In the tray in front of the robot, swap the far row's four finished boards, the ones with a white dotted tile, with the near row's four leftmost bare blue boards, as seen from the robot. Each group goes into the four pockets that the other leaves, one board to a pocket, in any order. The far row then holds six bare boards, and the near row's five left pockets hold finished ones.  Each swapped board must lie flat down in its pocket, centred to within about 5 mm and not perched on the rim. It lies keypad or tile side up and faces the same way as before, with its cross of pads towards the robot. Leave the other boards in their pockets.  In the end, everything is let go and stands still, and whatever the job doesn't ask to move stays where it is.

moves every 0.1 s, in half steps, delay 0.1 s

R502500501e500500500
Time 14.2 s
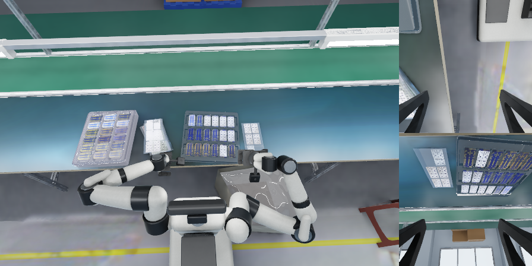C561 R561736351496582558400498497089e604735268 L455790351502600500502500400089e400702297

R504498506501502503500e501500503 L498504495
R505500512e501500507 L498504495
R508500520499504506500e504500511 L498502495
R511498528501506507500e504500515 L498502495
R515496534500508509500e503502517 L500502496
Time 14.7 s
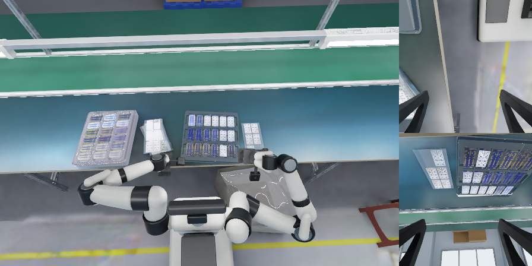C561 R562737354496582557400495500089e605735269 L455790351502600500502500400089e400702297

R517498537501508512500e504502520
R519498543501510512500e504502520
R522500546500512513500e505502522
R520500550500512513500e505500527
R523502553500512513500e505502527
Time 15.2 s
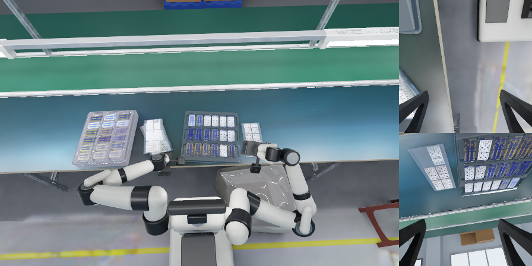C561 R567740365492583555401485509089e606735275 L455790351502600500502500400089e400702297

R519506556500512513500e504500529
R520506559502512514500e503500530
R518508560500512513500e502498532
R515512561498512513500e503496535
R510514563499510511500e502494537
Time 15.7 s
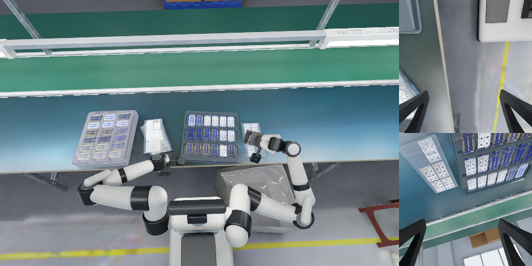C561 R571745379489584553405475519089e606735282 L455790351502600500502500400089e400702297

R508518562499510511500e500494536
R504520560500510509500e500492536
R500522560501508507500e498490537
R494524557500506504500e498488537
R492526554498504504500e497486538
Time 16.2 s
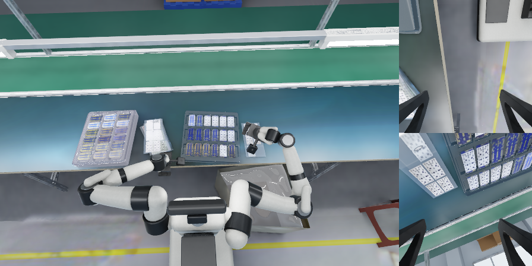C561 R571755393487585551409470527089e606734291 L455790351502600500502500400089e400702297

R489526550e496484536
R485526548501502498500e495482533
R480530541e495480533
R477528538502500496500e493480532
R477530533501498494500e491478531
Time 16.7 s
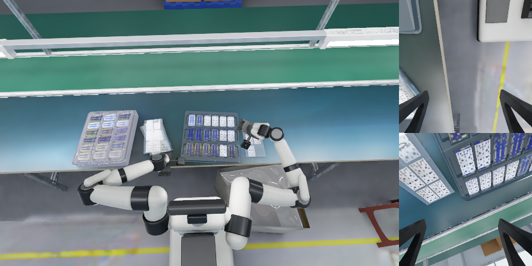C561 R566766402488586549408472528089e605730299 L455790351502600500502500400089e400702297

R475530528502496492500e492476530
R475526524503494490500e491474527
R477526520503494488500e490474524
R479524516505492489500e491476522
R479522512506490487500e490476520
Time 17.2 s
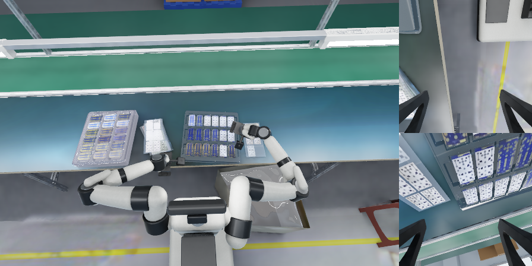C561 R558777406493587548405480522089e603725306 L455790351502600500502500400089e400702297

R483524507504490487500e491474518
R482522505503490488500e490476515
R487518505506490487500e491476514
R489514504506490487500e492478512
R491514500503490488500e493480510
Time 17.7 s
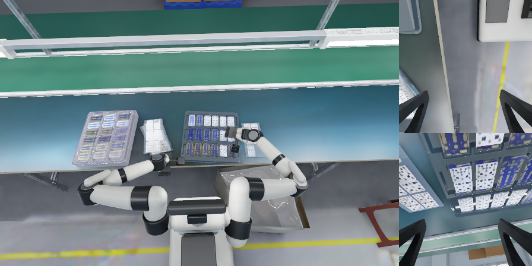C561 R554785405499587549401491513089e601720309 L455790351502600500502500400089e400702297

R496512500504490491500e494482508
R496508500504492491500e495482506
R498508499504494491500e496484505
R499504502504494493500e496488505
R501502503502496496500e496492503
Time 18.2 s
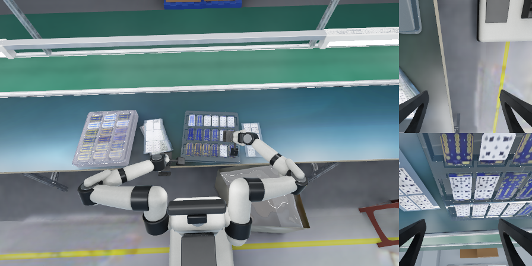C561 R552789403502586551400499505089e599716311 L455790351502600500502500400089e400702297

R503500504e499494502
Re500496500
R503498504
R503498504
R503498504
R504498502
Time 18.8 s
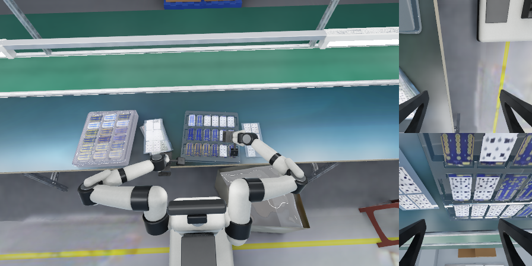C561 R552789403502586551400499505089e599715311 L455790351502600500502500400089e400702297

hold
hold
hold
R504510529503498499463 L487490500
R506520556505498498463 L473478500
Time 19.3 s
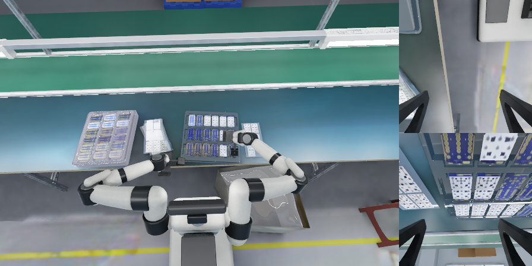C561 R553789405502585552400500505076e598717313 L454790351501600499502499400089e400701296

R499528566504498500477 L466470497
R490516544 L480474499
R491522540 L483476498e508458479
R500524555502500501500 L479474497e510454476
R501524572 L466464510
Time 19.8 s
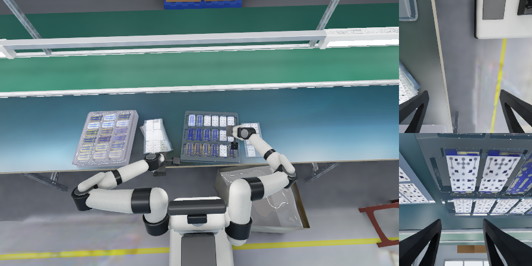C561 R555794421504583556400501505051e591724320 L448785348502600497502497400089e400694291

R490518544 L474474512
R491518542502498501500 L488490503
R495518551
R499518553502500501500
R490512544502498501500 Le511484501
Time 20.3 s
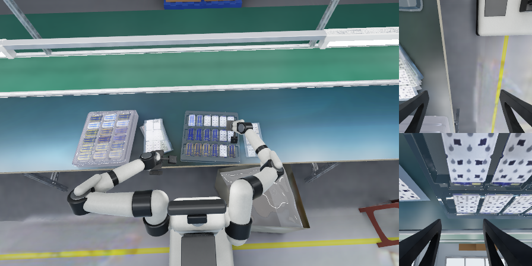C561 R556801433504582557400501505051e581730328 L445781350501600499502499400089e400690287

R488504530 Le513482502
R492508521 L501494507
R496512518501500503500 L505496507
R497514514 L500504496
R495510511 L500504496
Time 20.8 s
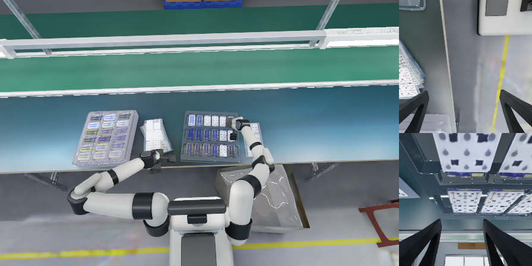C561 R555804439503581558400501504051e573732333 L444781351501600499502499400089e401688288

R497506512
R497500510 Le510486503
R498498508 Le510486503
R497502505 L500494504
R500506504 L501496507
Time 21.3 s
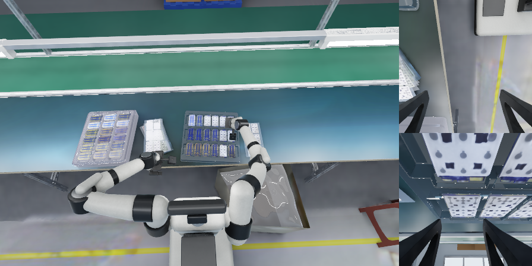C561 R555806440503581558400501504051e570733335 L445781351501600499502499400089e402686288

R499508502 L500504496
R499504502 L500504496
hold
hold
hold
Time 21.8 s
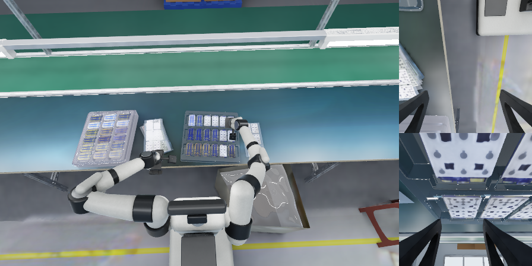C561 R555807440503581558400501504051e570733335 L445781351501600499502499400089e402686288

hold
hold
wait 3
R500512500
R499520497
R498524495
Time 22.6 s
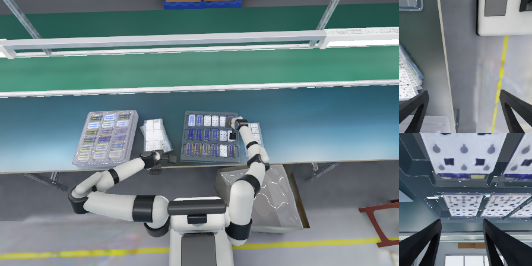C561 R555807441503581559400501504051e569733336 L445781350501600499502499400089e403686288

R496522494
R500514496
R499510497
R500510500
R501514498e488492507
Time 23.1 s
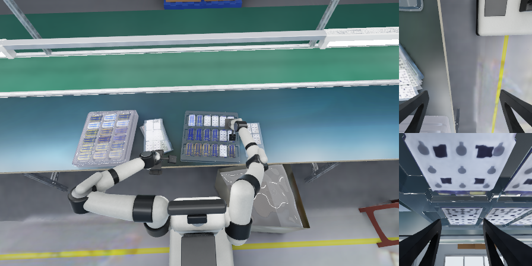C561 R555810441503581559400501504051e568734336 L445781350501600499502499400089e403686288

R498514499e487490509
R497512496
R494506499
R496506498
R499504497
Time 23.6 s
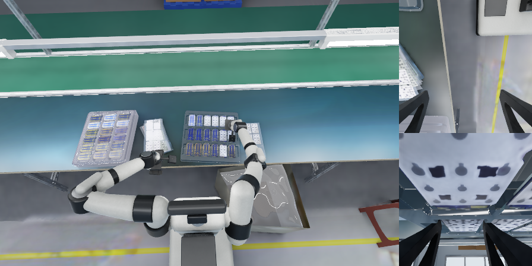C561 R555813440503581559400500505051e566734337 L445781350501600499502499400089e403686288

hold
hold
R501502498498500499488
R501502498498500499488
R501502498500500500492
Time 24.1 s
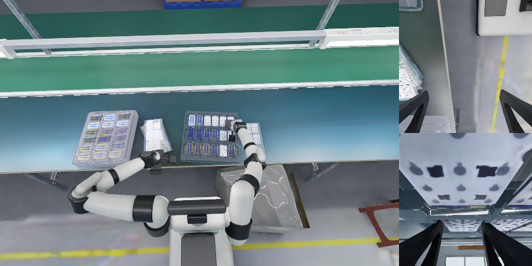C561 R555813441502581559400500505043e566734337 L445781351501600499502499400089e403686288

hold
hold
hold
R500498500500500500506
R500496500
R500488500
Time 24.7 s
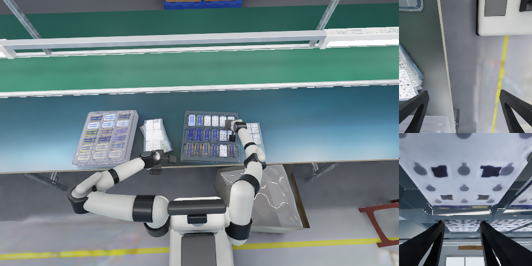C561 R555813440503581559400500505043e566733337 L445781351501600499502499400089e403686288

R500480500
R503474499
R505468498
R519470494
R532476484
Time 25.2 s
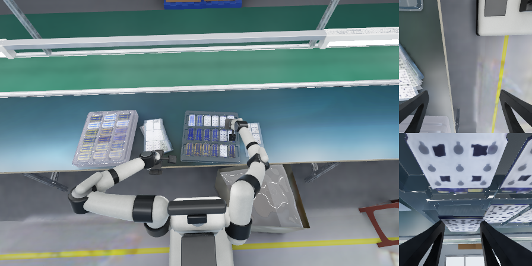C561 R555807440501581559400498504043e571732335 L445781351501600499502499400089e403686288

R556488472
R573492464
R560494473
R559500471
R552502467
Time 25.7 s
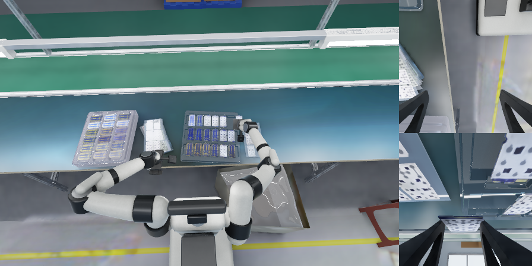C561 R569803434504581559400501505043e581728329 L445781351501600499502499400089e403686288

R562502464
R555502473
R551502474
R548502470
R562502464
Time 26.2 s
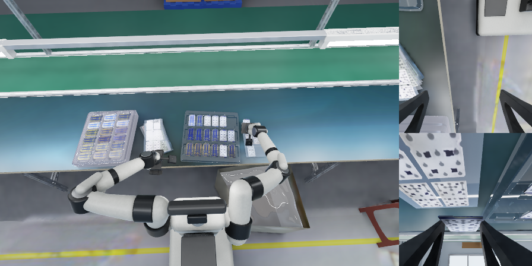C561 R581803427502581559400500504043e589725323 L445781351501600499502499400089e403686288

R556502472
R549502473
R546500474
R564502464
R554502471
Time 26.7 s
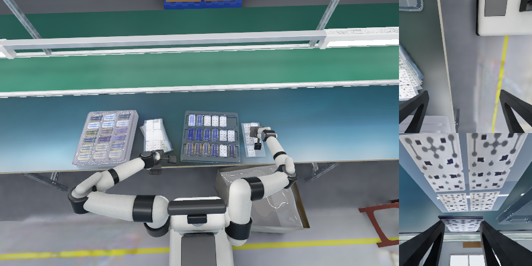C561 R595804420502581559400499505043e594722318 L445781351501600499502499400089e403686288

R552502472
R554500471
R569504463
R553502473
R547504476
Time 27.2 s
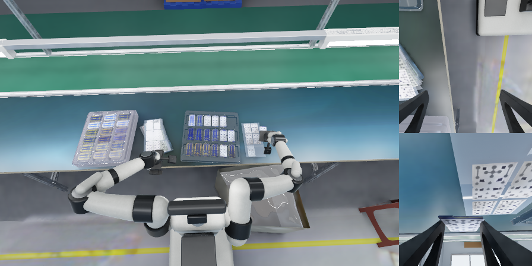C561 R609804412503581559400500505043e597720313 L445781351501600499502499400089e403686288

R538504481
R541506480
R541506480
R522502491
R517502497
